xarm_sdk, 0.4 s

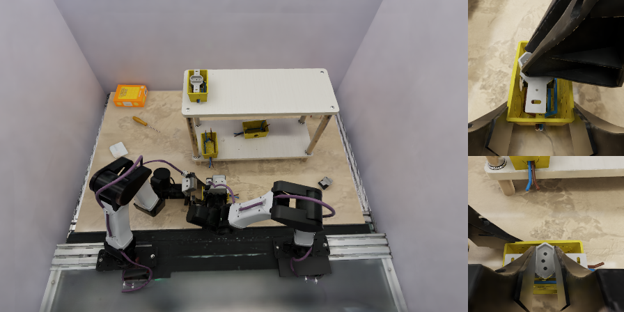R 219 -10 76, 95 -2 -30, -2 -100 -2, 23. L 213 25 30, 2 -98 -19, -100 -2 2, 60. Camera -166 -26 983, 50 -6 -87, -7 -100 3
right.set_servo_cartesian([219.3, -9.5, 75.8, -176.0, -72.4, -5.2])
right.set_gripper_position(223)
left.set_servo_cartesian([213.4, 25.4, 29.5, 174.7, -79.3, -83.5])
left.set_gripper_position(590)

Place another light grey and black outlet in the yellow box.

right.set_servo_cartesian([218.4, -8.4, 71.7, -177.4, -70.9, -2.9])
right.set_gripper_position(5)
left.set_servo_cartesian([213.4, 25.4, 29.5, 175.5, -79.3, -84.2])
left.set_gripper_position(185)
